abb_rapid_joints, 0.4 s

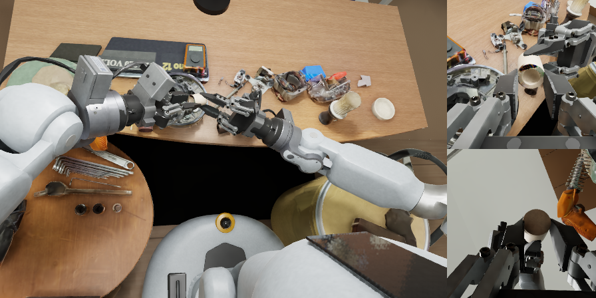R joints -38 55 -39 86 144 -30 -27, 401 125 166, 32 93 19, -39 31 -87, 26. L joints 64 -16 -7 -116 -62 18 28, 392 145 175, 36 -78 -51, -80 -54 27, 26. Camera 149 201 705, 25 -21 -95, -5 -98 20
T_ROB_R: MoveAbsJ [-38.3,55.4,-39.3,86.1,143.7,-29.6,-26.8], vmax, fine, tool0;
T_ROB_R: g_MoveTo 26.0;
T_ROB_L: MoveAbsJ [63.8,-15.7,-7.5,-116.0,-62.3,18.3,28.4], vmax, fine, tool0;
T_ROB_L: g_MoveTo 25.7;

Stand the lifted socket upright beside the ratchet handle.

T_ROB_R: MoveAbsJ [-38.4,55.1,-39.3,86.4,143.6,-29.6,-26.9], vmax, fine, tool0;
T_ROB_R: g_MoveTo 55.0;
T_ROB_L: MoveAbsJ [64.2,-15.1,-7.7,-116.0,-62.7,17.9,28.5], vmax, fine, tool0;
T_ROB_L: g_MoveTo 14.0;
